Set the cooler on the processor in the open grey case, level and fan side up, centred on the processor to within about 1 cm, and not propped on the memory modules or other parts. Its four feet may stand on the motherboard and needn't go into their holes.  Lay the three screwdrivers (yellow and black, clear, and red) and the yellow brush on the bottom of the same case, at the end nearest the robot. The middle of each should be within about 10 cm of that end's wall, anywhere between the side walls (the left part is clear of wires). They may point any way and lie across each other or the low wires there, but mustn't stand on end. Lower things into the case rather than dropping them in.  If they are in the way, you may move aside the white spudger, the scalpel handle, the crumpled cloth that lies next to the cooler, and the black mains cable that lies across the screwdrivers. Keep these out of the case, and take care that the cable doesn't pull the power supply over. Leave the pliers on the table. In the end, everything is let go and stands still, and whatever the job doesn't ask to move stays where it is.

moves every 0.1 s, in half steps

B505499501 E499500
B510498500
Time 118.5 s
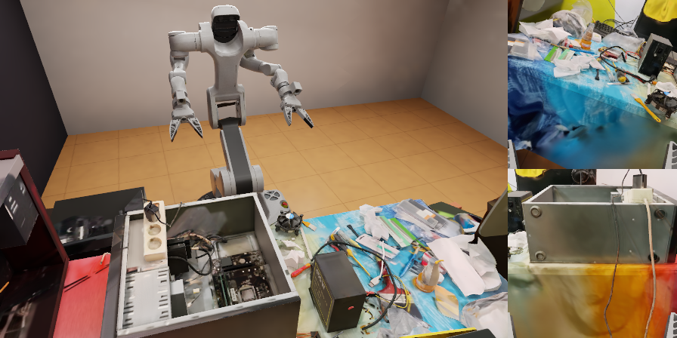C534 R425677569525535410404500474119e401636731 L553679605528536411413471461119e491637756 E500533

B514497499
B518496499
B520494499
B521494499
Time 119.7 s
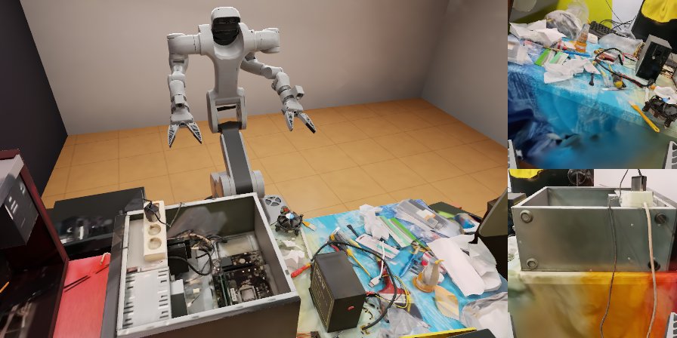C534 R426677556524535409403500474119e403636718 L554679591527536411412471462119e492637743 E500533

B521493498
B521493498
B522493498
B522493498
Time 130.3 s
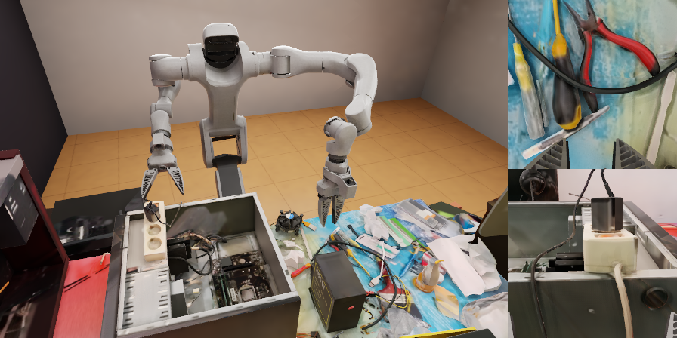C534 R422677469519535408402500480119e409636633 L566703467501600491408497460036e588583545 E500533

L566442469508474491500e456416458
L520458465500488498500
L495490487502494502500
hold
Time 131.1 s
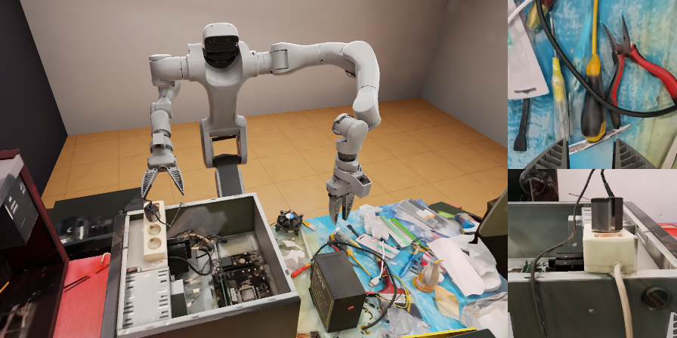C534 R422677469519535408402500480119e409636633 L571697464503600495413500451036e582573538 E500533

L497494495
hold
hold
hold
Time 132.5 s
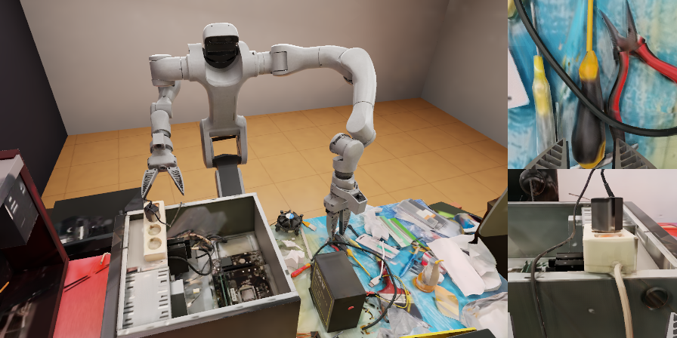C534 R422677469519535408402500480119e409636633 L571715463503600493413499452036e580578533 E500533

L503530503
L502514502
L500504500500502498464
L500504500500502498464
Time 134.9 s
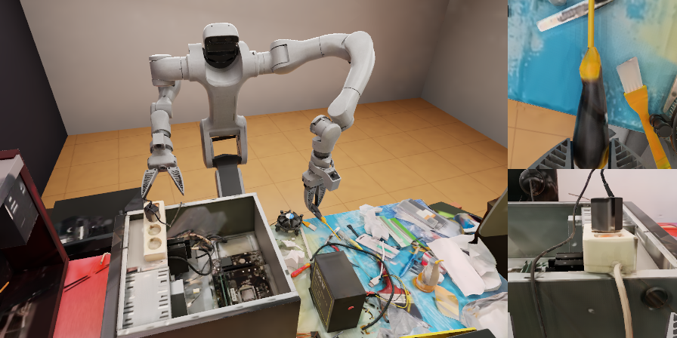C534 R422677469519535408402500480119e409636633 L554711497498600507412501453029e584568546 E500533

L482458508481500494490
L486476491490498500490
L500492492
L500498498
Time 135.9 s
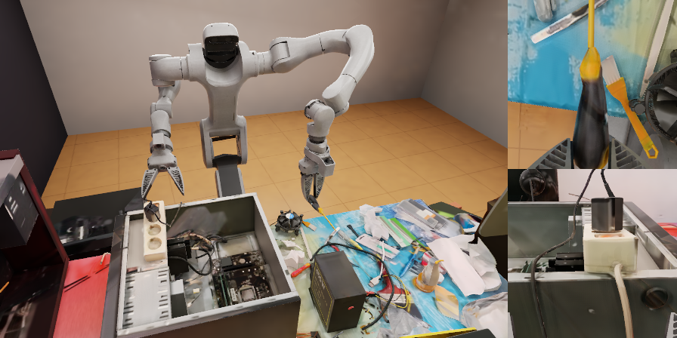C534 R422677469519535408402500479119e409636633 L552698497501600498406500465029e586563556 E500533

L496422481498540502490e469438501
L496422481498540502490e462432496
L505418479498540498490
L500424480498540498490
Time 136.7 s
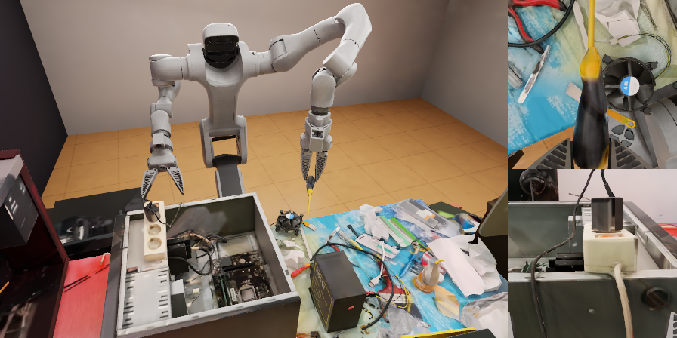C534 R422677469519535408402500479119e409636633 L547670488498600495402499521029e575547554 E500533

L474458478502540498490
L462470477502538498490
L453478473504538501490
L470492487504524501490
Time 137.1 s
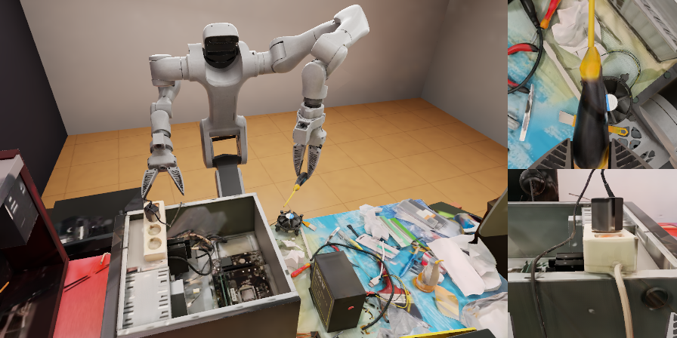C534 R422677469519535408402500479119e409636633 L539662481497600494411500545029e571546548 E500533

L467504491506520499490e470492469
L453500473502528500490e461490461
L451494473500524500490
L453506480502522498490
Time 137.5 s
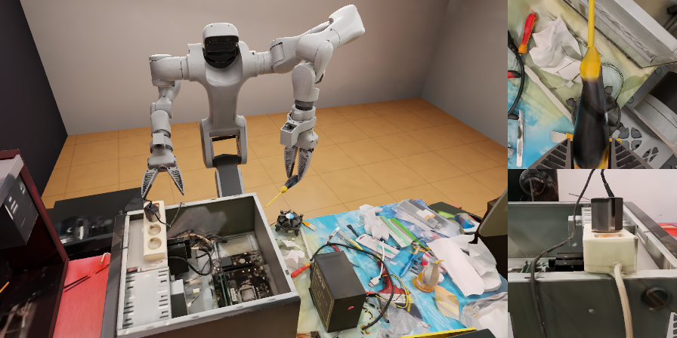C534 R422677469519535408402500480119e409636633 L531662476496600495419500559029e566546541 E500533

L447508472502526498490
L446510476504526501490
L446510476504526501490
L441510471502528500490e453500463
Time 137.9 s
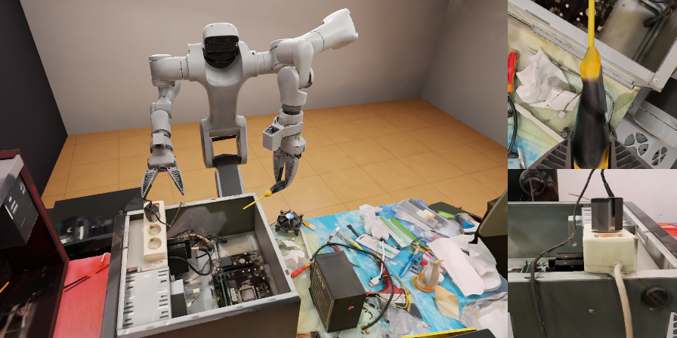C534 R422677469519535408402500480119e409636633 L520662469495600496432500573029e559547534 E500533

L446510476502524498490e448494468
L441506469500526500490
L439504462500528500490
L439508468502526500490e436490476
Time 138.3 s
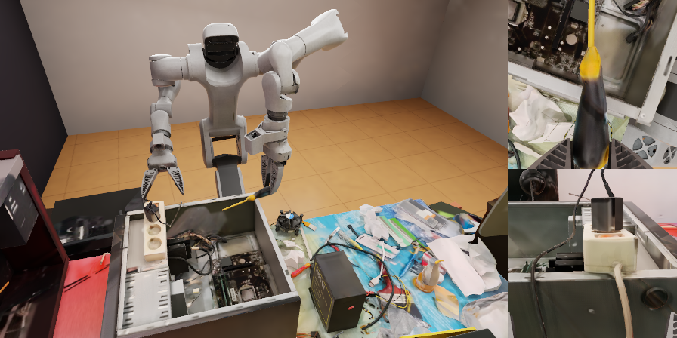C534 R422677469519535408402500480119e409636633 L509663462495600497447499584029e549547528 E500533

L439508468500526500490e430488481
L441500463498528500490
L444500465498524502490
L467502481500514500490
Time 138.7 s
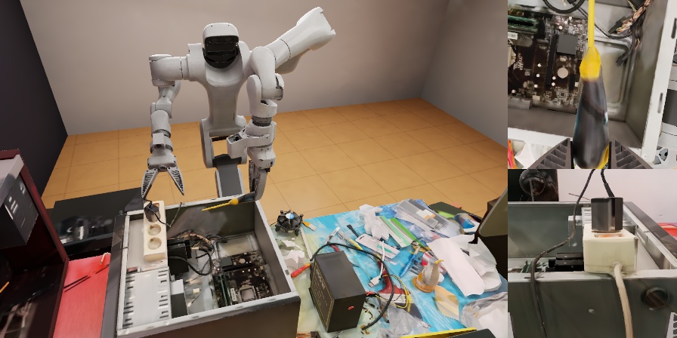C534 R422677469519535408402500480119e409636633 L499663456494600497461500592029e539546525 E500533

L474506486500512500490
L473504484500512500490
L472506486502512500490e467504491
L478506489502510500490
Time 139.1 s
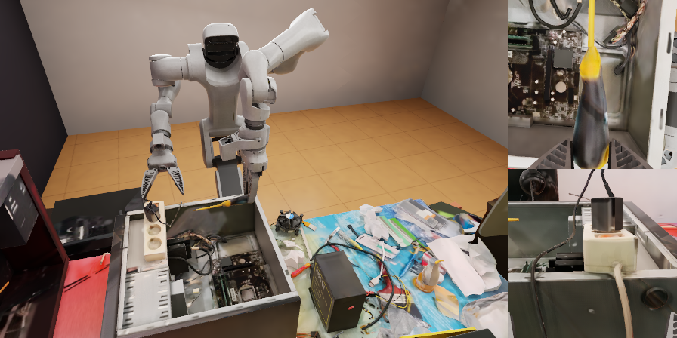C534 R422677469519535408402500480119e409636633 L494664454494600498468500595029e533547523 E500533

L482502488500508500490
L486500489500506500490
L489502494
L491504496500504500490
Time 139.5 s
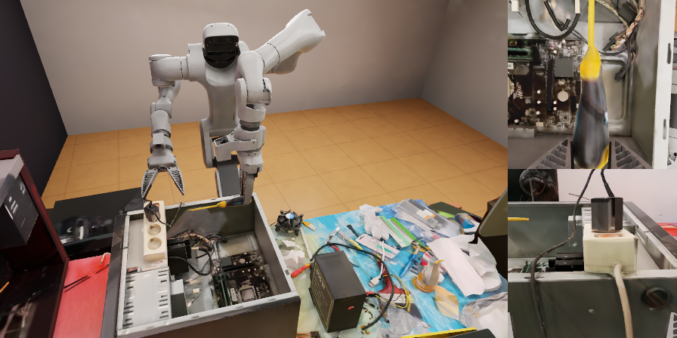C534 R422677469519535408402500480119e409636633 L491664451494600498472500596029e530547522 E500533

L491504494500506500490
L491504494
L493504496500504500490
L496504499
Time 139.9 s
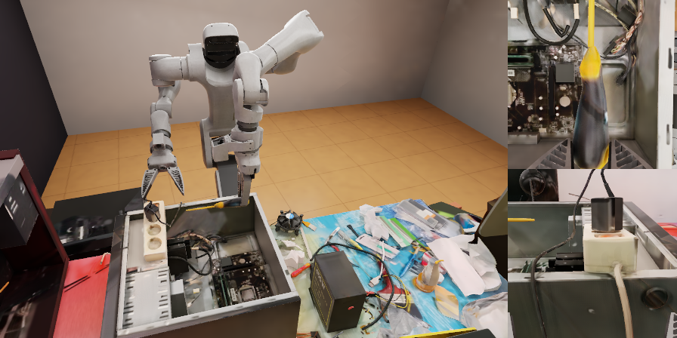C534 R422677469519535408402500480119e409636633 L489664450494600497476501597029e529548521 E500533

hold
hold
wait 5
L498530500
L496560499502500500490
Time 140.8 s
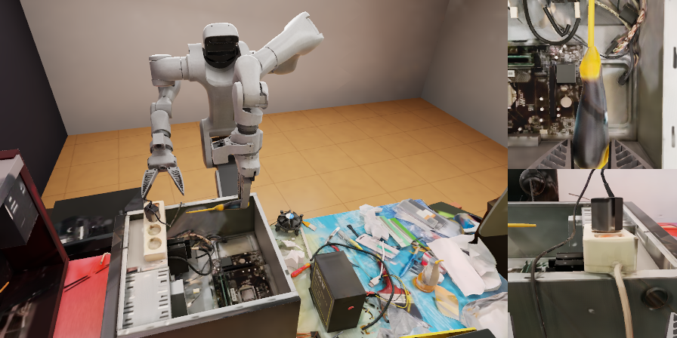C534 R422677469519535408402500480119e409636633 L489668450494600497476501597029e529550520 E500533

L493576505
L492578507506500501490
L492578507
L491576504e510552472
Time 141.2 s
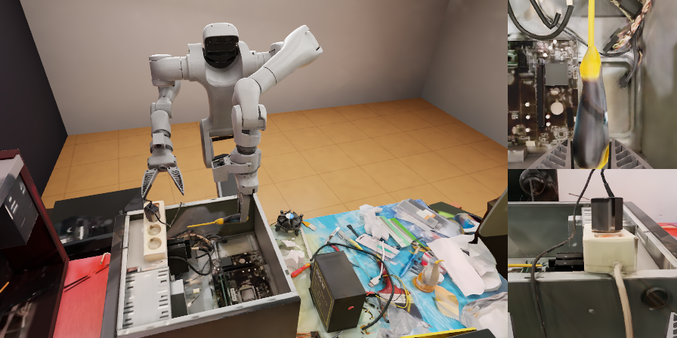C534 R422677469519535408402500480119e409636633 L489681450494600499477499597029e528557515 E500533

L493576505503500503490e512554472
L498580508
L497578503
L495574505504500501490
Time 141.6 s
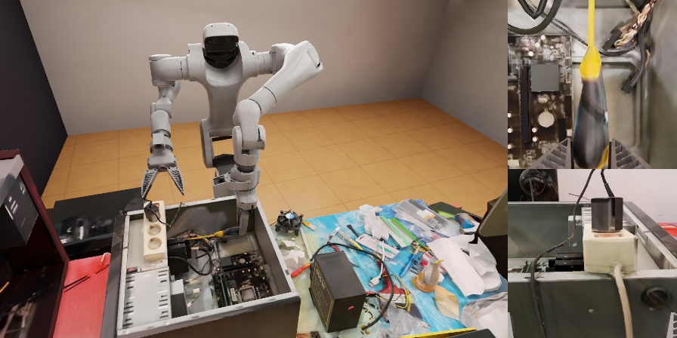C534 R422677469519535408402500480119e409636633 L487697451493600501477497597029e530567510 E500533

L497568505
L497558505
L499548504502500500490e503540486
L500530502e504530491
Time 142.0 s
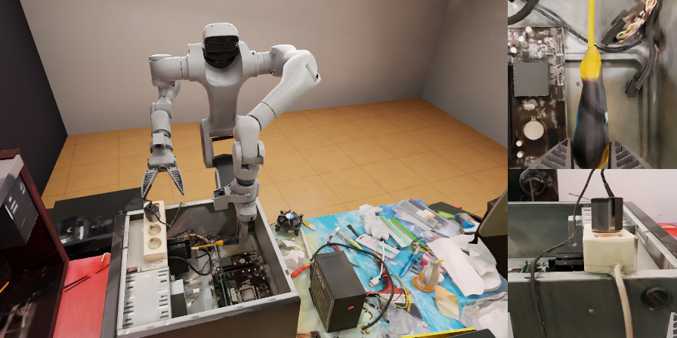C534 R422677469519535408402500480119e409636633 L487708451493600502478496597029e529575507 E500533

L499524504
L502522502
L502522498
L500514498
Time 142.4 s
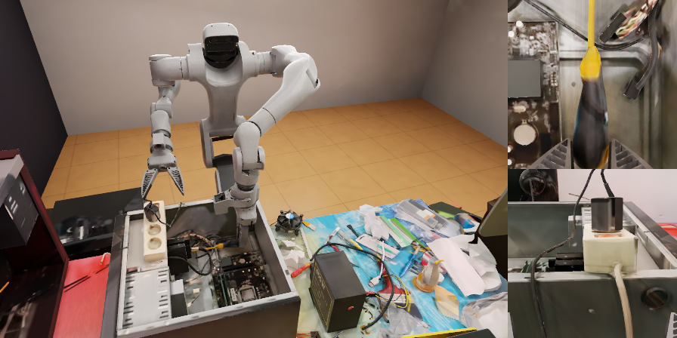C534 R422677469519535408402500480119e409636633 L487712452492600503477495597029e529578506 E500533

L500512498
L500512498
L500512498
L500512498
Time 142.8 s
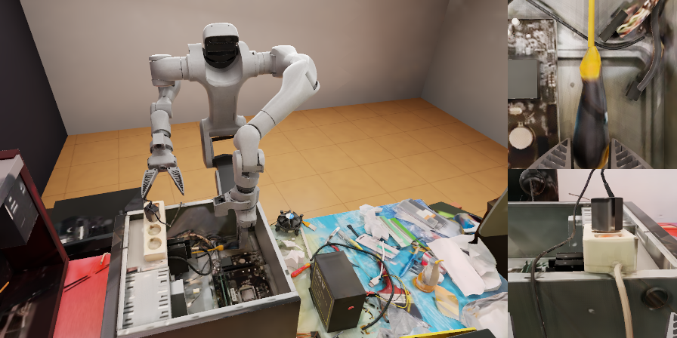C534 R422677469519535408402500480119e409636633 L487714452492600503477495597029e529579506 E500533

L500512498
L503510497
L501506496
hold
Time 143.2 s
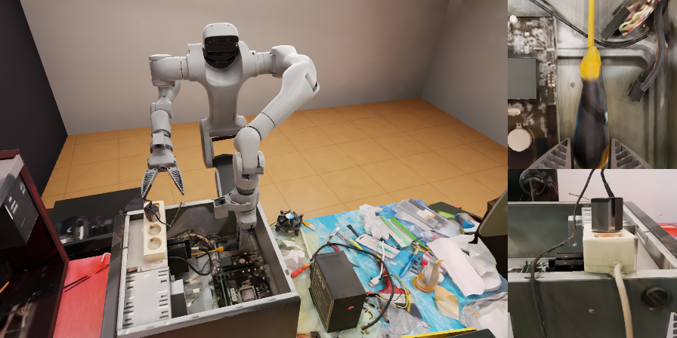C534 R422677469519535408402500480119e409636633 L487716452492600503477495597029e529580506 E500533

L500500498500500500514
L500500498500500500510
L500500498500498500509
hold
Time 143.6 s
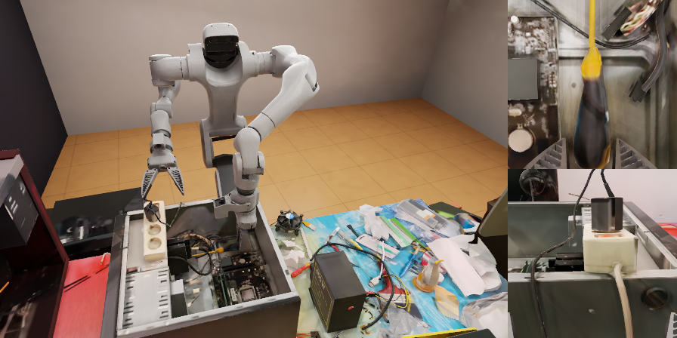C534 R422677469519535408402500480119e409636633 L487716452492600503477495597036e529580506 E500533

hold
hold
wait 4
L502454498
L503410497498502500500
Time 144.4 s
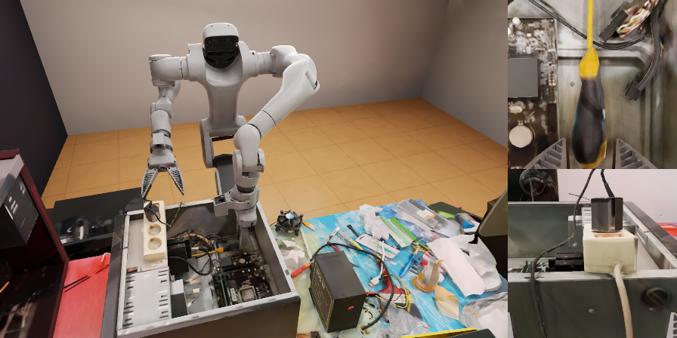C534 R422677469519535408402500480119e409636633 L487711452492600504477495597036e529577507 E500533

L504382489494502499500
L506380489494500499500
L506380491e523436527
L506380491496500499500e518440529
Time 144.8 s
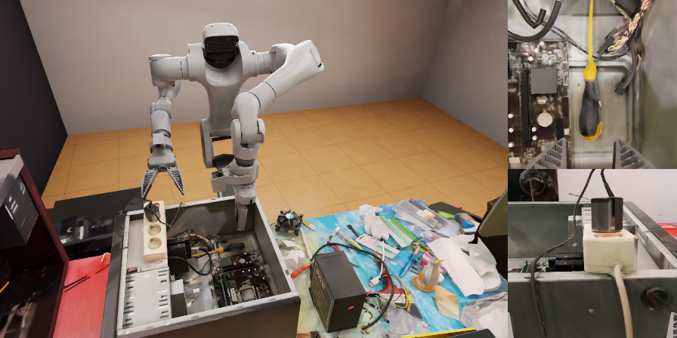C534 R422677469519535408402500480119e409636633 L486690451492600502477497597036e532565511 E500533

L515384495494500499500
L517382496494500499500
L540414507496510499500
L558448515496520499500
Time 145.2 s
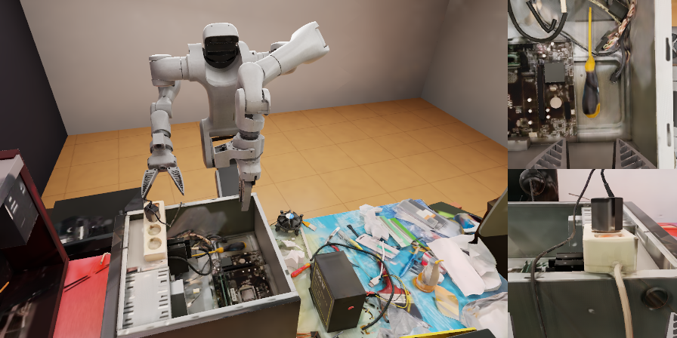C534 R422677469519535408402500480119e409636633 L492670453493600500481499598036e537553518 E500533

L559470519498520502500
L561480521499520504500
L568490525499522504500
L569494529499524504500
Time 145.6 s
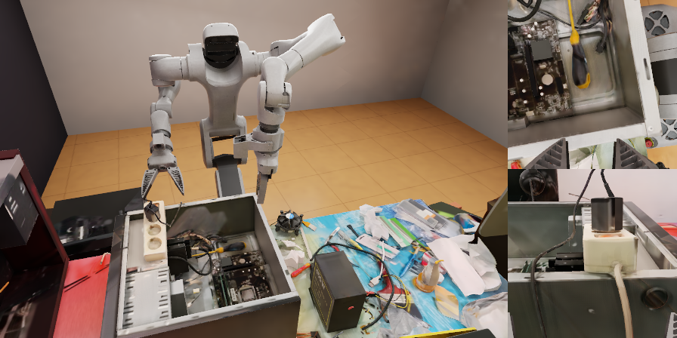C534 R422677469519535408402500480119e409636633 L504667458491600501496499600036e549550525 E500533

L541494517500514502500
L543496518500514502500
L558498525500520502500
L569496531502522502500
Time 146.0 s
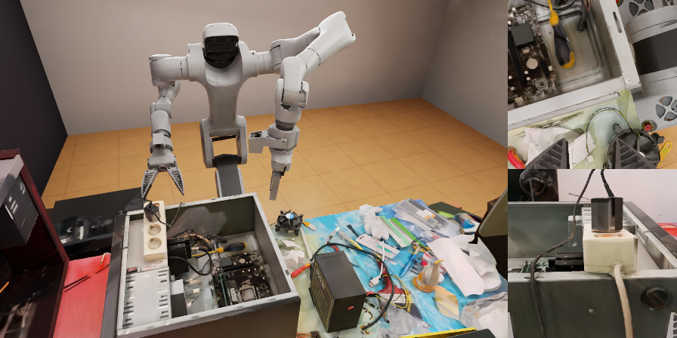C534 R422677469519535408402500480119e408636633 L513667462490600502506499600036e557549530 E500533

L541494517500514502500
L541500517500516502500
L558506525500522502500
L569508531501524504500
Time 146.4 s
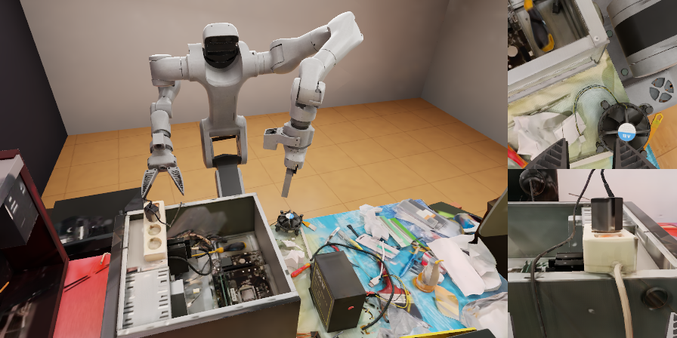C534 R422677469519535408402500480119e408636633 L523668466490599504518498598036e564550535 E500533

L541502519499516504500e515492524
L539514519500516502500e510492519
L547518518500524502500
L558528525499526504500
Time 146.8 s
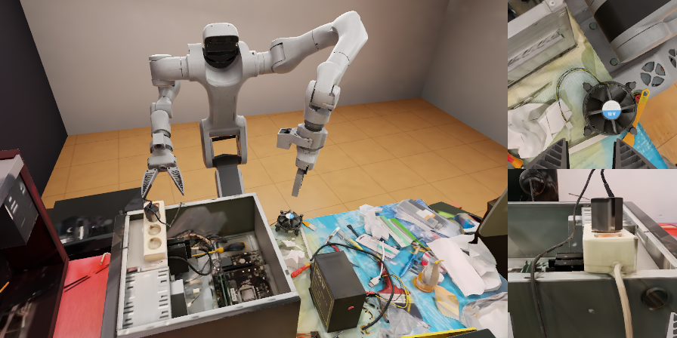C534 R422677469519535408402500480119e408636633 L535671471488599505534499594036e570551540 E500533

L554542526501522504500
L547552527502520502500e516518503
L545558526502520502500e509516496
L526530512500514502500
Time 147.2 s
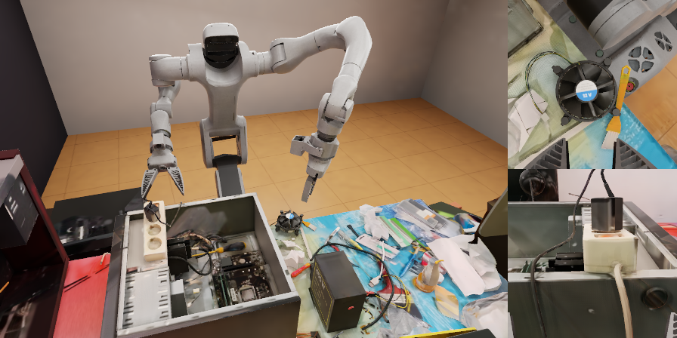C534 R422677469519535408402500480119e408636633 L543681476487599508546499589036e574555540 E500533

L520534511500514502500
L526556514500516502500
L528566520502516502500e502526480
L519546516502512500500e494512482
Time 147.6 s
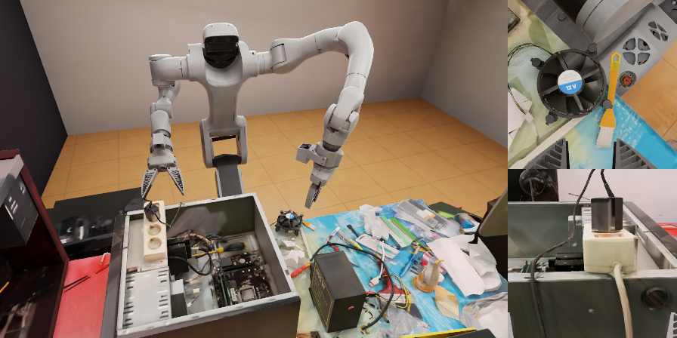C534 R422677469519535408402500480119e408636633 L548690478486599509553500585036e575559539 E500533

L514534511502512500500
L514536509502510500500
L515538514502510500500
L512530511502508500500
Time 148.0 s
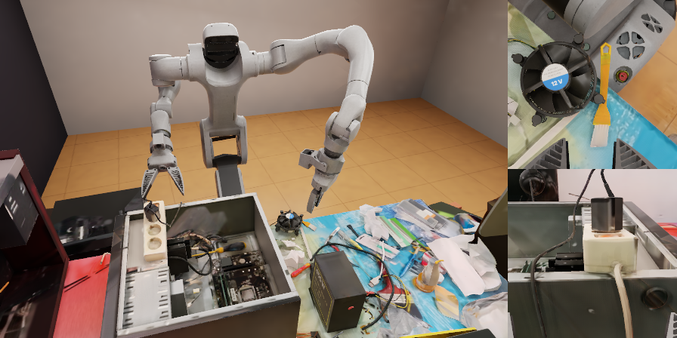C534 R422677469519535408402500480119e408636633 L550696479487599510558500581036e575562536 E500533

L510524510502506500500
L510520508
L509518508500504500500
L507516508500506500500
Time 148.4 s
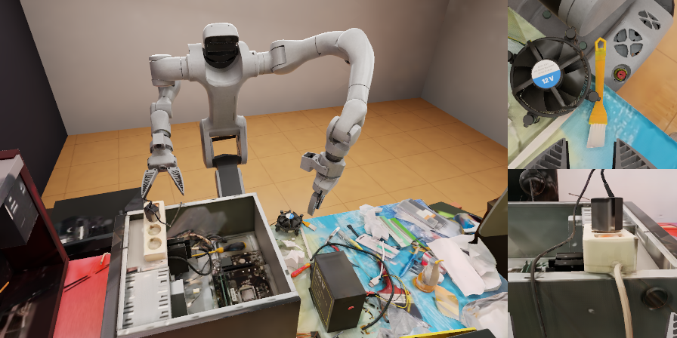C534 R422677469519535408402500480119e408636633 L551699479487599510560500580036e575564535 E500533

L507514508e495502493
L507512508e493502492
L507510506500504500500
L503506503
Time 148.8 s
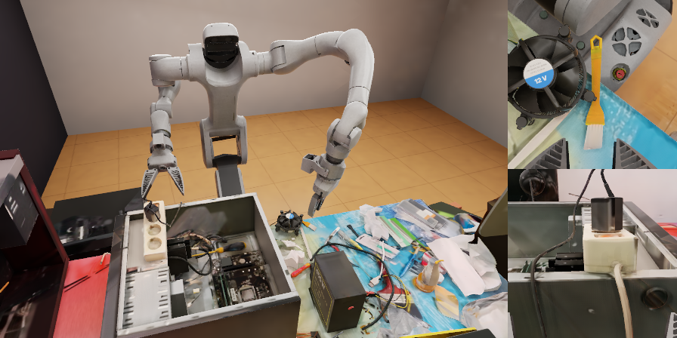C534 R422677469519535408402500480119e408636633 L552702480486599510562501578036e575564534 E500533

L505504505
L503504507
L503504505
L503502505
L503502505
L503502505
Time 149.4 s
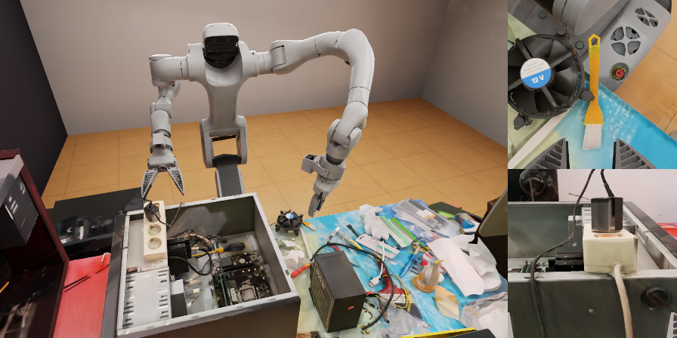C534 R422677469519535408402500480119e408636633 L552702480487599510562500578036e575564534 E500533

hold
hold
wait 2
L497530505
L494558511502498500500
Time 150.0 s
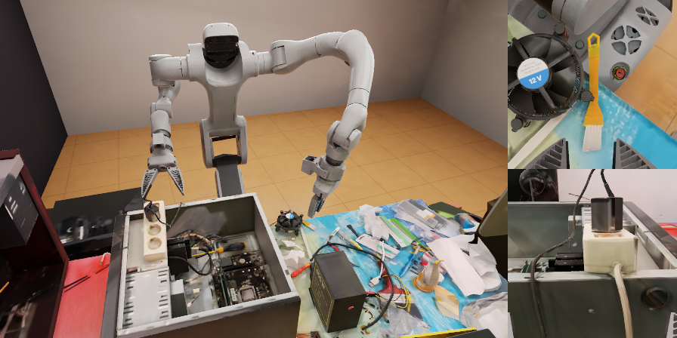C534 R422677469519535408402500480119e408636633 L552705481486599510563501578036e575566533 E500533

L492574519
L493574515
L493572513
L496550509e504532489
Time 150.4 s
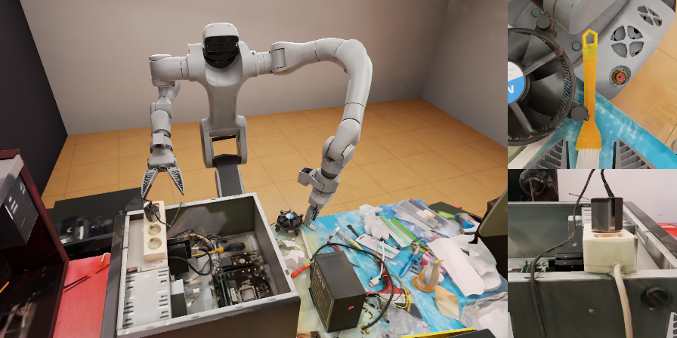C534 R422677469519535408402500480119e408636633 L550719484486598511563500578036e575572529 E500533

L500528502e505522495
L502512500
L502504498
L503504497500498500463
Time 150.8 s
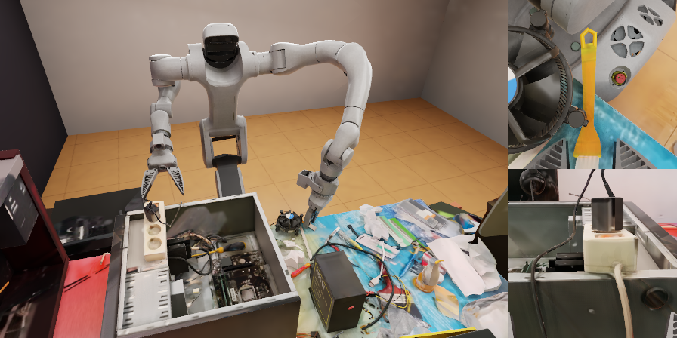C534 R422677469519535408402500479119e408636633 L550721484486598511562500578036e575574529 E500533

L505504497500498498463
L504502499500498498479
L504502499500498498479
L504502499500498498479
L510498508
